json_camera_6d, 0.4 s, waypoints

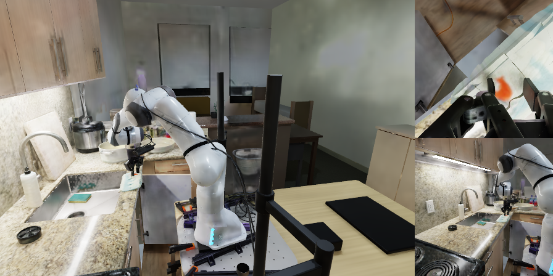R -441 214 1422, 0 96 29, -48 25 -84, 37. Camera 673, 0 -96 -29
{"arm": {"position": [-0.441, 0.214, 1.422], "rotation": [0.875, 0.141, -0.463, -0.484, 0.253, -0.837], "gripper": 0.037}}

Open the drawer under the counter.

{"arm": {"position": [-0.420, 0.181, 1.351], "rotation": [0.681, 0.162, -0.714, -0.732, 0.136, -0.667], "gripper": 0.030}}
